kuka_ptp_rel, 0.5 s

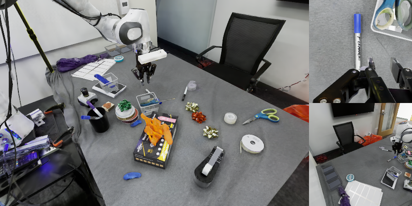R joints -33 36 27 -104 -29 132 -77, 623 -114 121, -6 -10 -99, -100 8 5, 32. Camera 255 -751 616, 41 63 -66, 81 -59 -5

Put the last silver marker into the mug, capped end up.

PTP_REL {A1 -0.05, A2 3.37, A3 0.19, A4 3.07, A5 -0.24, A6 0.51, A7 -2.31}
GRIP(31.9)
